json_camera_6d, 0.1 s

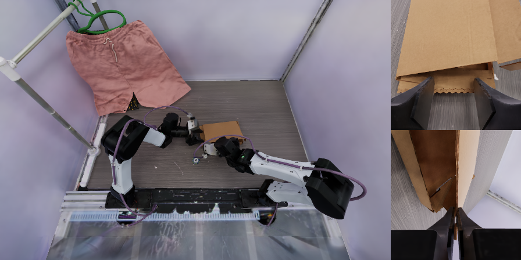R 177 47 846, -4 -36 93, -10 -93 -37, 1. L 33 31 911, 96 3 28, 11 87 -49, 51. Camera 855, -1 -49 -87
{"right": {"position": [0.177, 0.047, 0.846], "rotation": [-0.994, 0.106, -0.002, -0.098, -0.926, -0.365], "gripper": 0.001}, "left": {"position": [0.033, 0.031, 0.911], "rotation": [0.256, -0.498, -0.829, 0.112, 0.867, -0.486], "gripper": 0.051}}

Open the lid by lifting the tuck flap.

{"right": {"position": [0.176, 0.041, 0.842], "rotation": [-0.993, 0.118, -0.015, -0.105, -0.931, -0.351], "gripper": 0.000}, "left": {"position": [0.033, 0.031, 0.911], "rotation": [0.256, -0.498, -0.829, 0.112, 0.867, -0.486], "gripper": 0.050}}
